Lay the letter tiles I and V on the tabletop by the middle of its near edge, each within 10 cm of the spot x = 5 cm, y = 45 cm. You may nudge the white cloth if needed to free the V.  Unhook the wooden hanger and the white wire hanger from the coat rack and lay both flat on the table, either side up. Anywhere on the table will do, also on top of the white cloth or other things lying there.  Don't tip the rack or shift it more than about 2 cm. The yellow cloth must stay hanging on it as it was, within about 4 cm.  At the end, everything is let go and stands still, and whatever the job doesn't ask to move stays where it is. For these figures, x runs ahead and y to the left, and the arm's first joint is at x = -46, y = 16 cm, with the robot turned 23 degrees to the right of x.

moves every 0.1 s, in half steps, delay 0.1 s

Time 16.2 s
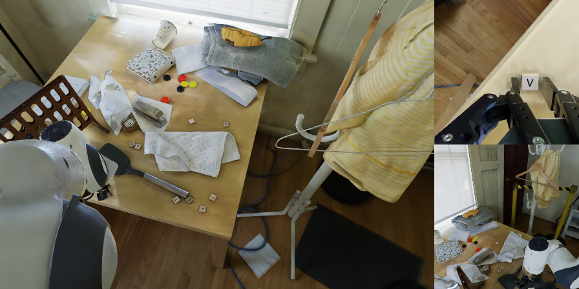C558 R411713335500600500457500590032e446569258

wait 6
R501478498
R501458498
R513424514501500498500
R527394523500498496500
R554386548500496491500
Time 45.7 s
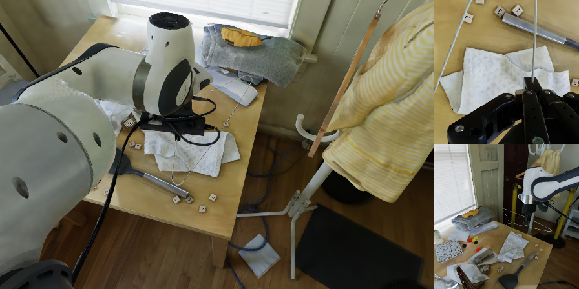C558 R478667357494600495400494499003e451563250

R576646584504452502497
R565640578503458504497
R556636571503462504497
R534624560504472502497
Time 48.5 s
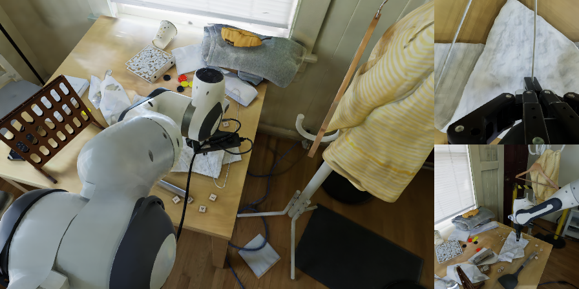C558 R490706370493600495404492474003e459589270

R499498497
R499498497
R499498497
R499498497
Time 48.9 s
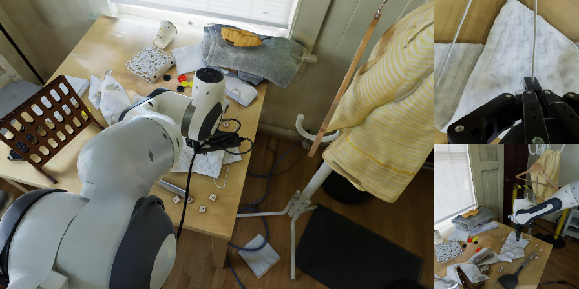C558 R490706370493600495404492474003e459589270

R499498497
R499498497498500499524
R499498497498500499524
R499498497498500499524
R499498497498500499514
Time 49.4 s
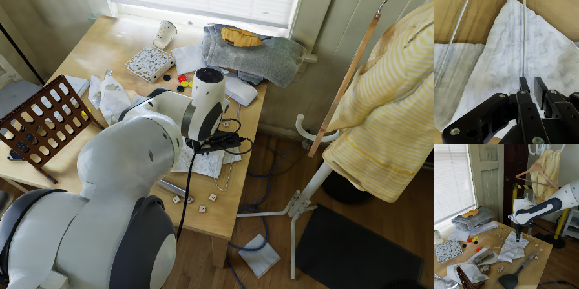C558 R490706370493600495404492474025e459589270

R499498497
R499498497
R499498497
R499498497
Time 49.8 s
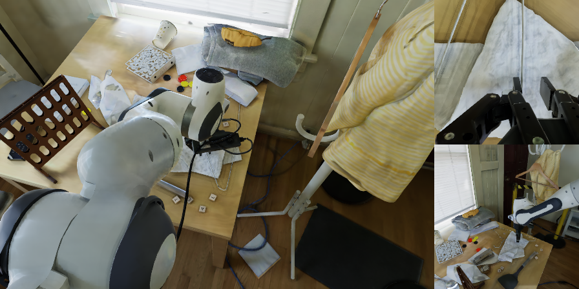C558 R490706370493600495404492474028e459589270

R499498497
R499498497
hold
hold
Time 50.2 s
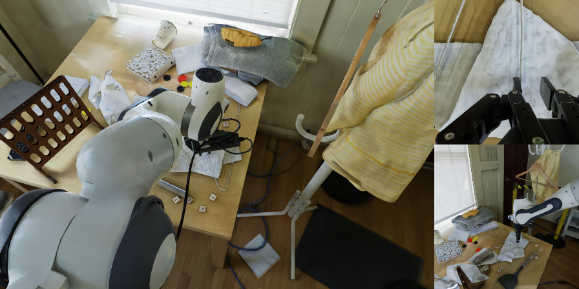C558 R489706370493600495404492473028e459589270

R504482497
R503464499
R507430499502502496500
R510402498501504494500
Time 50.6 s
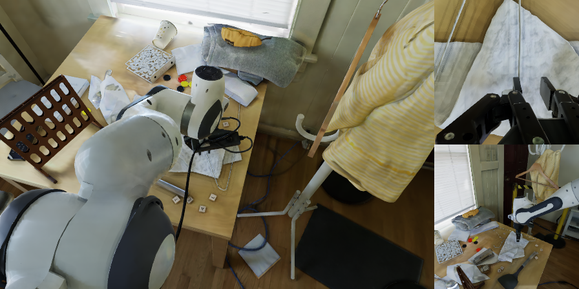C558 R489702370493600495404492473028e459586268

R520390492504510484500
R528390485505514473500
R532402476507520461508
R533412467508524454508
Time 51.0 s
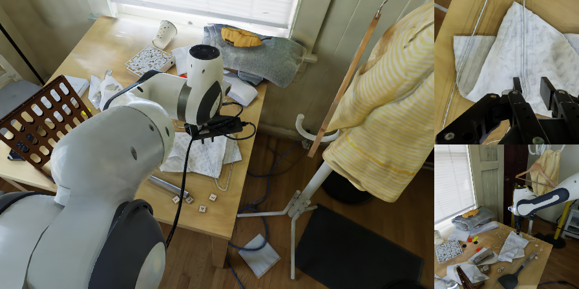C558 R494685371504600497403503478029e455579264

R533418465511524452511
R534422468514524451505
R539422468515524449509
R538420470517524450505
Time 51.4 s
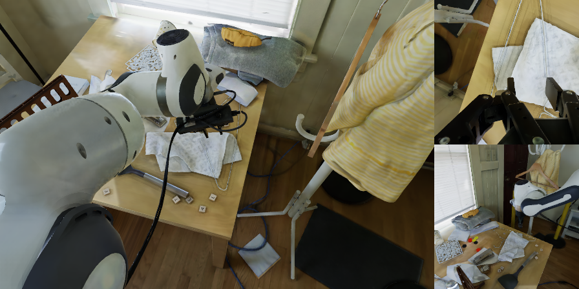C558 R501669366534594498406533491043e447570258

R539420473517524450508
R535420475518522451500
R535420475517522453508
R535422475516522452505
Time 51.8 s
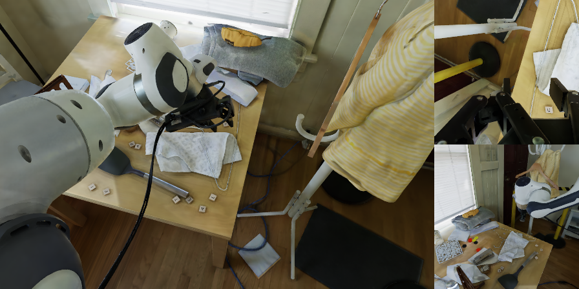C558 R506656364555584499417555504050e441566254

R534420473514522451508
R533418474514522451500
R532418476514522451508
R532418476513522453505
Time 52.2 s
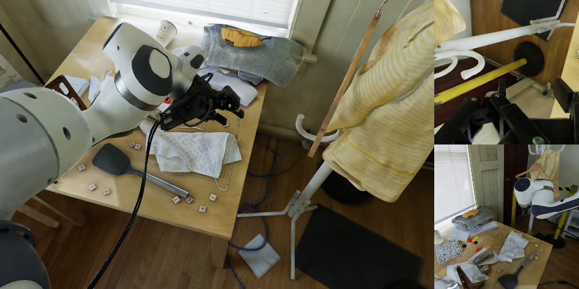C558 R513643360575566496435574517059e437564252

R533416479514522451508
R534416482512522450500
R534414486513522448508
R535414493511520447505
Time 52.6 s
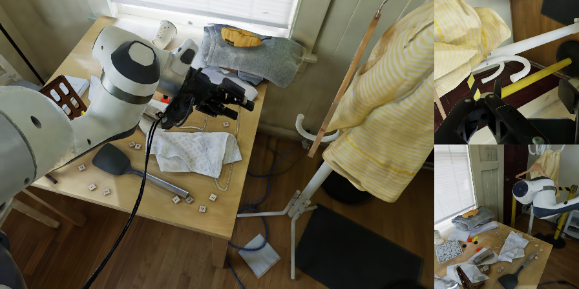C558 R519627354589544488461587529070e432564252

R534414499512520446508
R535414502510520445500
R534414504511520443508
R532414503511520443505
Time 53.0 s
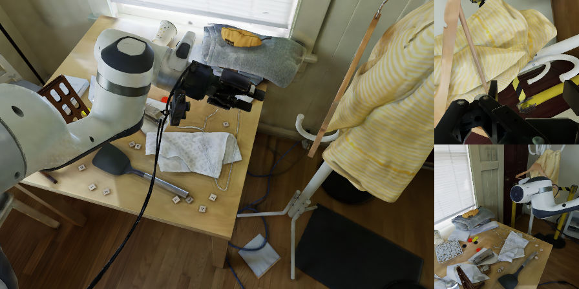C558 R525615351595524480484592536077e430567254

R531414505511520443509
R530412507509520442500
R524426510508516450506
R517442515506514458500
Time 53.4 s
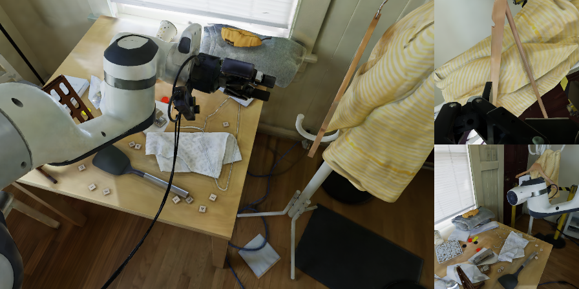C558 R530601347595500469513590541086e428573259

R508468520503506472500
R502486523502502483500
R497498523501498489500
R495502522501498494500
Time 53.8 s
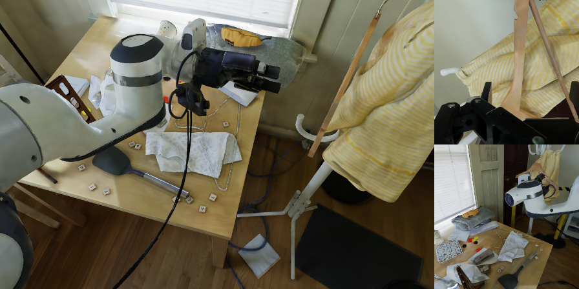C558 R531597347593491465524587542087e427577263

R496504521
R497506519
R498508517
R500508513
